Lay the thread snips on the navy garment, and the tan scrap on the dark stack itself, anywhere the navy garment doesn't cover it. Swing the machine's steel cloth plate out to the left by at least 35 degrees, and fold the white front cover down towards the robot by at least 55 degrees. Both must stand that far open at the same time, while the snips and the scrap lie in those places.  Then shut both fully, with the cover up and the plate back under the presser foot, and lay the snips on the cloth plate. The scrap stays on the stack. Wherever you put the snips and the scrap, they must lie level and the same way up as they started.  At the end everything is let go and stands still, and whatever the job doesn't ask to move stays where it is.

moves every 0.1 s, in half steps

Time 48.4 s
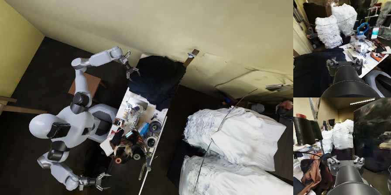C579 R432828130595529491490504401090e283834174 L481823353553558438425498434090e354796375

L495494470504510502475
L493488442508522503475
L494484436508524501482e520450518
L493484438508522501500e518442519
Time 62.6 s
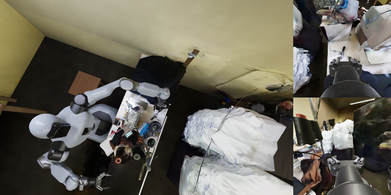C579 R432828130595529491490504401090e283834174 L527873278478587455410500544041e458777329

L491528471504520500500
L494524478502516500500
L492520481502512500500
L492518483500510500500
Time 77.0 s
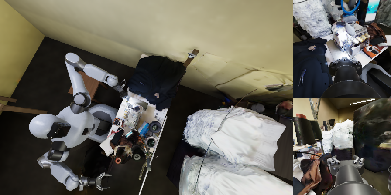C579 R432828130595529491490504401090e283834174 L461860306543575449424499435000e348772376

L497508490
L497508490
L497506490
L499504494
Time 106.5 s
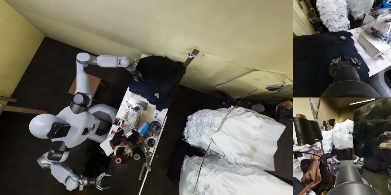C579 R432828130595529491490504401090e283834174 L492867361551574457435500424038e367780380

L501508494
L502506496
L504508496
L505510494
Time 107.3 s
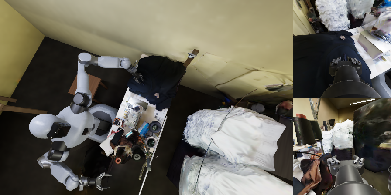C579 R432828130595529491490504401090e283834174 L493869358551574456435500424038e370780381

L504506496
L502508498
L502510498
L500512498
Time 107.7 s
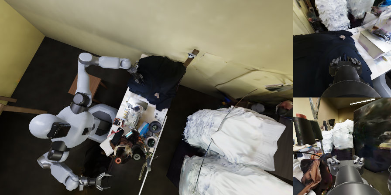C579 R432828130595529491490504401090e283834174 L494871358551574456435500424038e371780381

L500510498
L500510500
L500510500
L500500500
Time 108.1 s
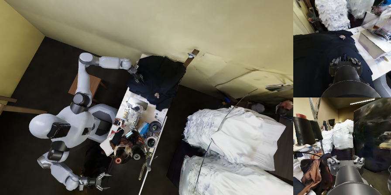C579 R432828130595529491490504401090e283834174 L494872357551574456435500424038e372781381

L500500500
hold
hold
hold
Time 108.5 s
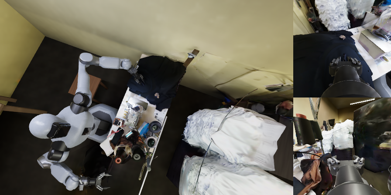C579 R432828130595529491490504401090e283834174 L495872357551574456435500424038e372781381

L498500500
L498500500500500500462
L498500500500500500462
L498500500500500500474
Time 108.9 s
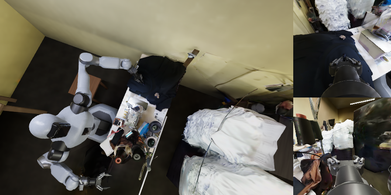C579 R432828130595529491490504401090e283834174 L495872357551574456435500424016e372781381

L498500500500500500486
L500500500500500500486
L500500500500500500486
L494482505
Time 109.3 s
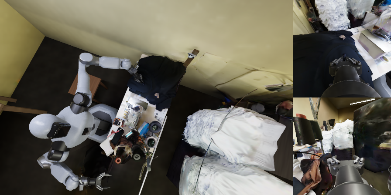C579 R432828130595529491490504401090e283834174 L494871357551574456435500424016e371780381

L489466509
L491444513
L493432511
L499454506
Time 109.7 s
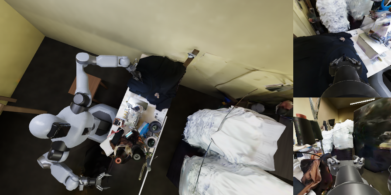C579 R432828130595529491490504401090e283834174 L492862360551574456435500424016e366780380

L502482502
hold
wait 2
L490490473
L479484446
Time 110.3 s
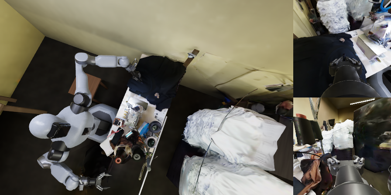C579 R432828130595529491490504401090e283834174 L490860357551575457435500424016e364779380

L476480430
L476480430
L474478430
L474480430
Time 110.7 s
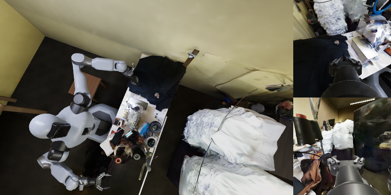C579 R432828130595529491490504401090e283834174 L485856344551575457435500424016e357780378

L474482428
L474486426498498498490
L476486428e482482496
L474492426498498500490e488476499
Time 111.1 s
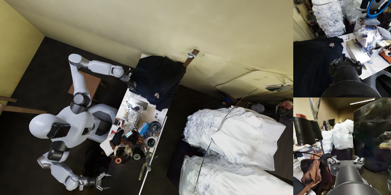C579 R432828130595529491490504401090e283834174 L481854331552574458437500422016e352779377

L474498426500496500490
L474498426500494500490
L473502424498494502490e500482500
L478502430e510470505
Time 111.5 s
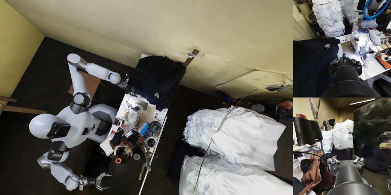C579 R432828130595529491490504401090e283834174 L476854318554574461441500419016e351777377

L477504442500498500490
L484502457
L487512467e519474506
L494518476e529468510
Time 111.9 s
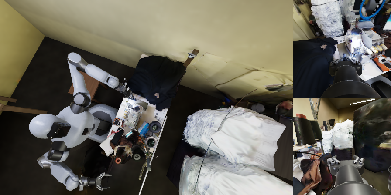C579 R432828130595529491490504401090e283834174 L474855311556574461442501418016e353773378

L494522482
L495516486
L497514488
L499512488
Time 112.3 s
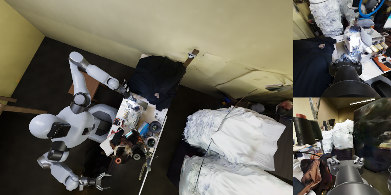C579 R432828130595529491490504401090e283834174 L473858309555574462442501418016e356771378

L499506492
L499506494
L500508496e512492503
L500512498e512492503
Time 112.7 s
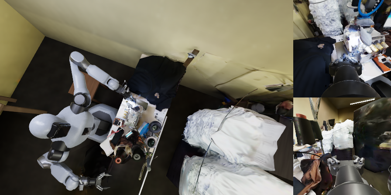C579 R432828130595529491490504401090e283834174 L473859307555574461442500419016e358771379

L500510500
L502506500
hold
L502502500500498500518
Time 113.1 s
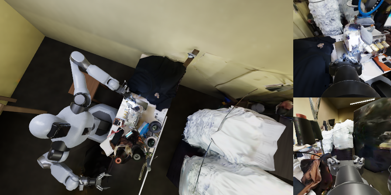C579 R432828130595529491490504401090e283834174 L473860308555574461442500418016e358771379

L500502500500498500518
L500500498498500500515
hold
hold
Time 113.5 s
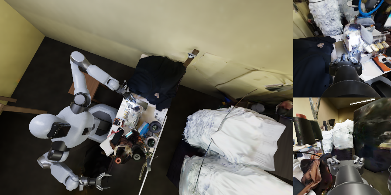C579 R432828130595529491490504401090e283834174 L473861307555574461442500418032e358771379

hold
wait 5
L489470509
L477438518
L472424547500500498529
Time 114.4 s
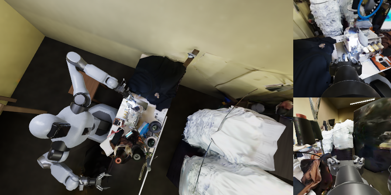C579 R432828130595529491490504401090e283834174 L470853310554574460442499419036e350769376

L470428567498500496529
L472436591499496494520
L472438595499496492505
L483464562
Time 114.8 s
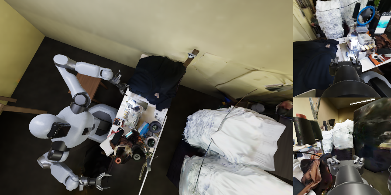C579 R432828130595529491490504401090e283834174 L463841325557571459443499418060e333764368

L496488528e483510491
Le498516500
hold
hold
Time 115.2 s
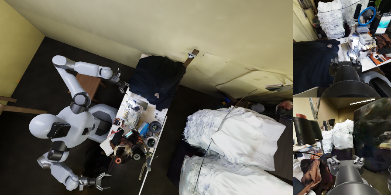C579 R432828130595529491490504401090e283834174 L463840326558570459443499418060e331765367

hold
hold
hold
hold
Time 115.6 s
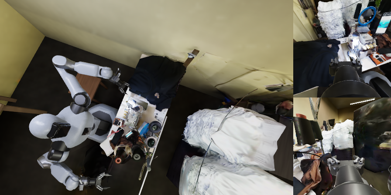C579 R432828130595529491490504401090e283834174 L463840327558571459443500418060e331765367

hold
hold
hold
hold
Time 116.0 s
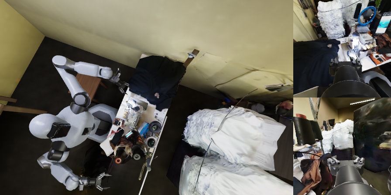C579 R432828130595529491490504401090e283834174 L463840327558571459443500418060e331765367

hold
hold
hold
hold
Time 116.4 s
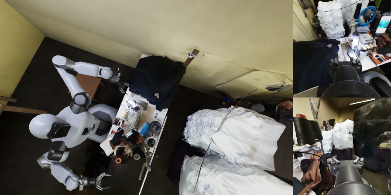C579 R432828130595529491490504401090e283834174 L463840327558571459443500418060e331765367

done
